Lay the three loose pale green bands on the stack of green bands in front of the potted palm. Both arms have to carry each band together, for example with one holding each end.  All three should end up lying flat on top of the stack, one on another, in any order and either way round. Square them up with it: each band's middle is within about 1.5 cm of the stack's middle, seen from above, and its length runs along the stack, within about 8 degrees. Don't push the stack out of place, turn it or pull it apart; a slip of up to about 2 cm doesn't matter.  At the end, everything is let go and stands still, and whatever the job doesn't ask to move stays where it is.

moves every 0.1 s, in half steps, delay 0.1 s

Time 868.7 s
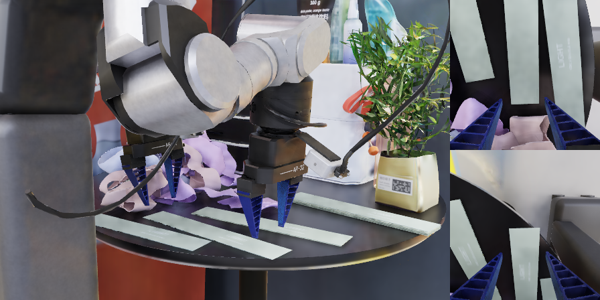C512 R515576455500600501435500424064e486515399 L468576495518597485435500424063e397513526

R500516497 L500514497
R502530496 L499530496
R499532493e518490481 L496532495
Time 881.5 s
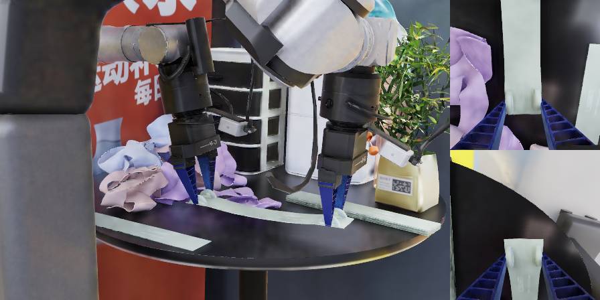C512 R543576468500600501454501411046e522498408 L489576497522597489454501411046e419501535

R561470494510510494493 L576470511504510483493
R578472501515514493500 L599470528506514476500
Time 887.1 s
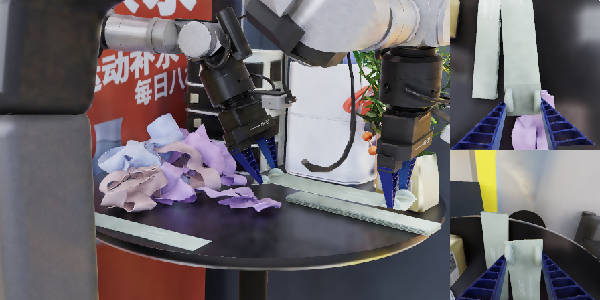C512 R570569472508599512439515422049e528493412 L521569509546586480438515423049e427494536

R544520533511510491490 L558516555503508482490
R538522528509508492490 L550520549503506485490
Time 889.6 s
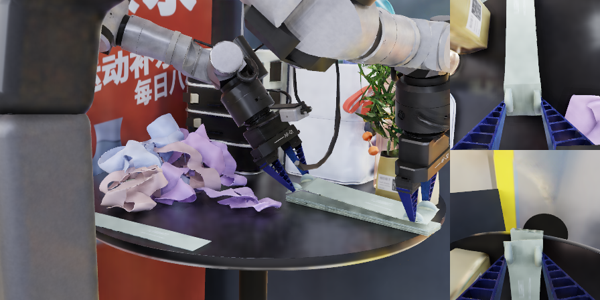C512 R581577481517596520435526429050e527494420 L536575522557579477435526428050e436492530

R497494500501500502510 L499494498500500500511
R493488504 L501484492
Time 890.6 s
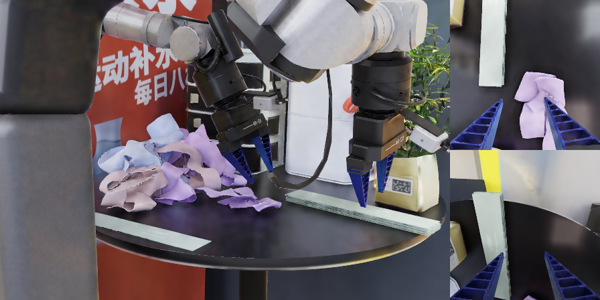C512 R556569476510598515437518425061e522497406 L513569513544588484439516422062e424487544

R361504477497492508500 L390490428500492521500e469520503
R358506480496490511500 L392492430501492520500e474528494
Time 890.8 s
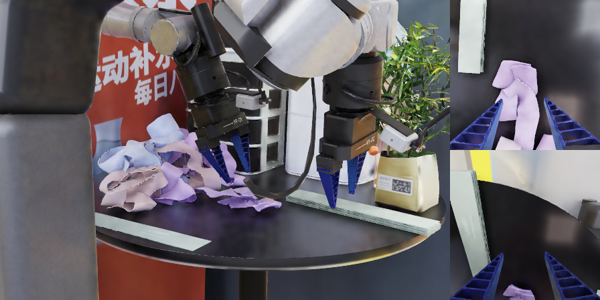C512 R543569473507599514438515423061e519499401 L501568508537592486441511420062e421487546

R360508479496490511500 L392496430500490521500
R363510479498492510500 L390500431503490521500
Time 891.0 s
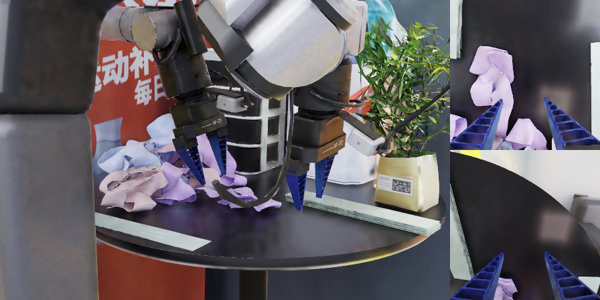C512 R529570470503599512439511421061e515501398 L490568501530595489445508417062e418490545

R361514477496492511500 L394506436503490521500
R363516479496492511500 L397510433503492521500
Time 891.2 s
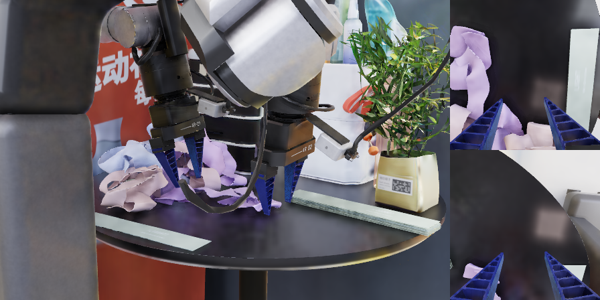C512 R516571468500599511441508420061e510504395 L478568496523597492448505415062e417492544

R378514481496492511500 L410516445503492519500e492538467
R389514482496494511500 L421520449502492517500e492538467
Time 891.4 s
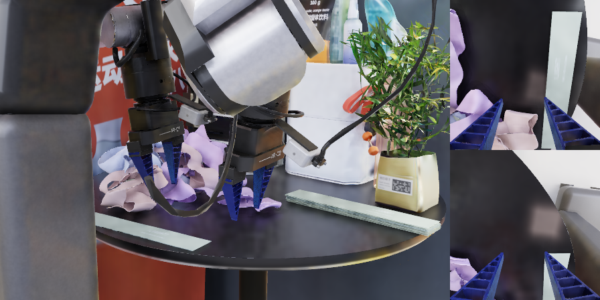C512 R503573466496600509443505418061e505506393 L468570491516599494451503413062e417495542

R414512487498496507500 L439524460502492514500
R424510489498494507500e489502494 L454524468502494511500
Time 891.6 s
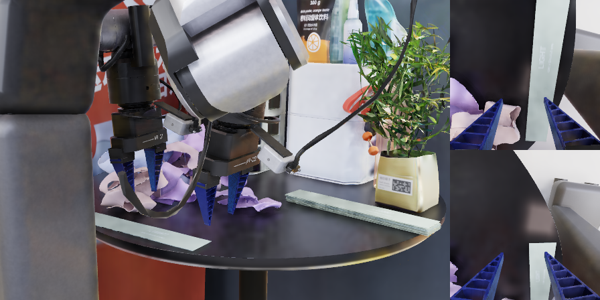C512 R494575464493599508444503417061e502507392 L460572486510599496455501411062e416499539

R447506493500496506500e503498497 L470522481502496509500
R465504496 L481520487501498507500
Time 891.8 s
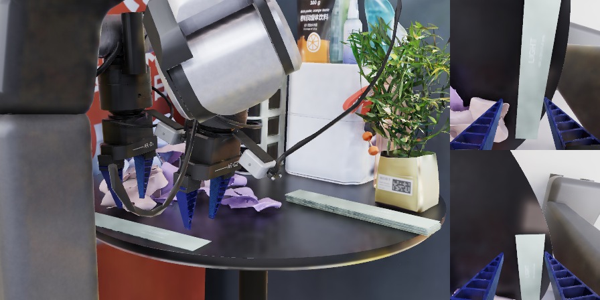C512 R487576463491599507445501416061e501507392 L456574484507600497456500410062e416501537

R483502499 L493510492e511496498
R490500501 L499502493e513492502
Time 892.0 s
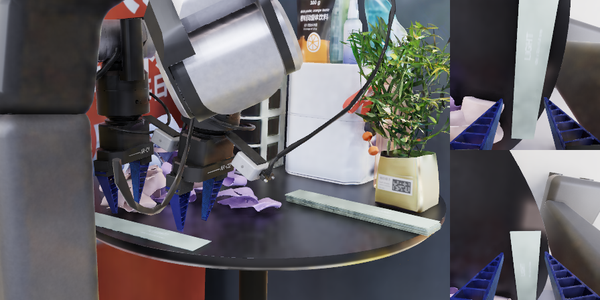C512 R485576462491599507446501416061e501507391 L454576484504600497457500410062e416501536

R495498504 L505498496
R495498504 L503500495
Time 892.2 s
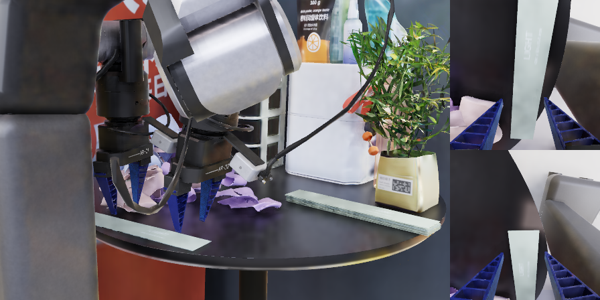C512 R485577462490599507446501416061e500507391 L454576484504600498457500410062e417501536

R495498504 L503500495
R495498504 L503498495
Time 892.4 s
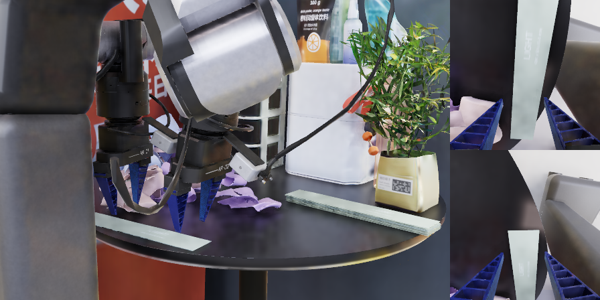C512 R484577462490599507446501416061e500507391 L454577483504600498457500410062e417501536

R497498503 L502498496
hold
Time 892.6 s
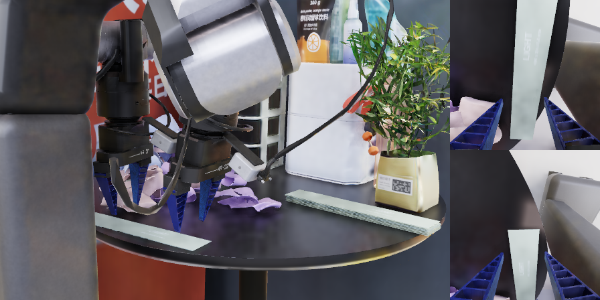C512 R484577462490599507446501416061e500507391 L454577483504600497457499410062e417500536

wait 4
R500514500
R500530500
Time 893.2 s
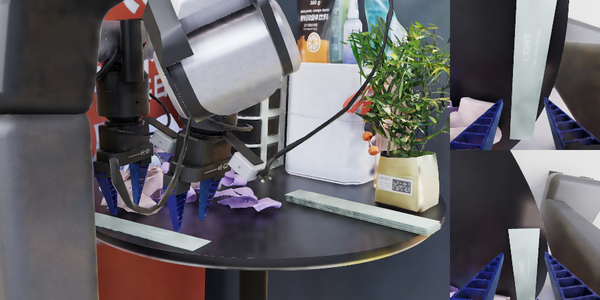C512 R484577463490599507446501416061e500507391 L454576483504600497457499410062e417500536

R500534497
R499528496
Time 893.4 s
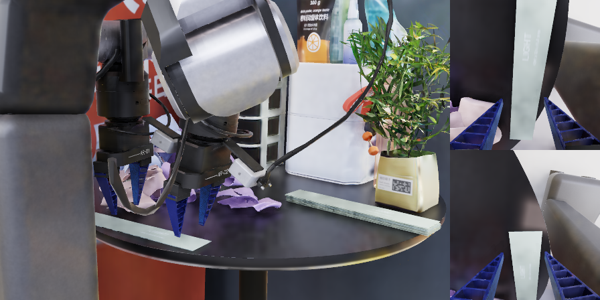C512 R484580463490599508446501416061e500508391 L454576483504600497457499410062e417500536

R500522497
R500518497
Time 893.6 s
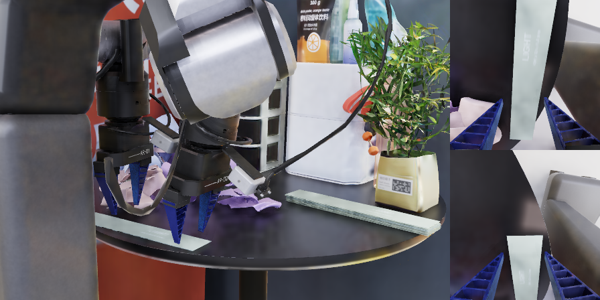C512 R484582463490599508446501416061e499508391 L455576483504600497457499410062e417500536

R500512497498500501474
R500506497498500501474
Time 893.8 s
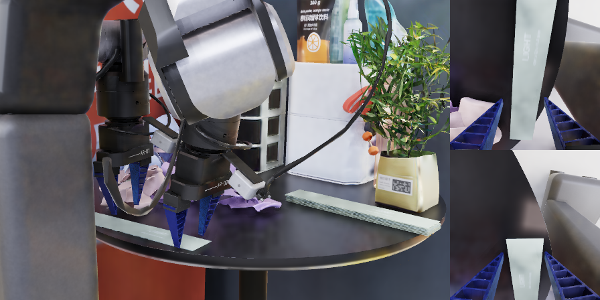C512 R484583463490599507446501416056e499508391 L455576483504600497457499410062e417500536

R503504497499500498484
R505502496499500498488
